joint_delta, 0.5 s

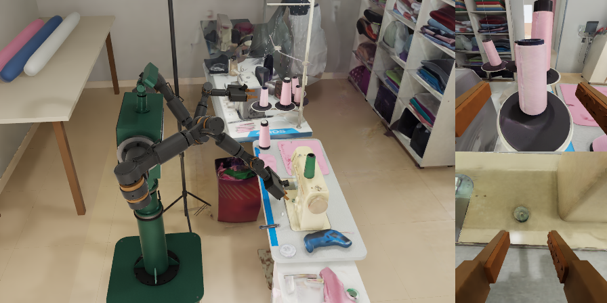R joints 16 123 71 59 9 7 29, 656 -103 56, 64 0 -77, -1 -100 0, 32. L joints -130 -109 45 -124 -22 75 48, 602 582 247, 99 4 -10, 4 -100 0, 72. Camera 238 -1540 1310, 8 82 -56, 100 -10 0

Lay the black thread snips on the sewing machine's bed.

R521491503576494440479499
